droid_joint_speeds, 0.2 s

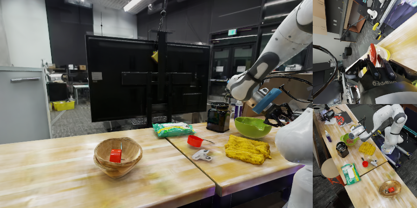R joints -32 -12 -3 -140 -44 92 35, 161 -343 123, -74 -33 -58, 43 43 -79, 34. Camera -55 590 352, 80 -57 -19, -58 -82 1

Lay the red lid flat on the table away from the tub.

[0.02, 0.00, -0.01, 0.00, 0.00, 0.00, 0.00, 0.61]
